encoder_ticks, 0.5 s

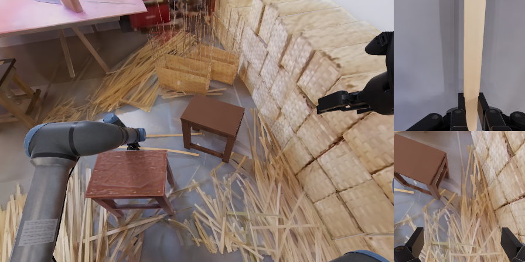R joints -73 -54 -111 -77 81 14, 378 -337 787, 48 -2 -88, -1 -100 2, 88. L joints 95 -11 66 -141 -104 -81, 720 405 32, -3 -25 -97, 100 -8 -1, 16. Camera 77 -2 1118, 59 0 -81, 0 -100 0
1215,1430,781,1176,2971,2210,88,3129,1918,2796,445,861,1130,16

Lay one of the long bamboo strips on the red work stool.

1215,1430,781,1176,2971,2210,88,3144,1779,2921,458,862,1145,0
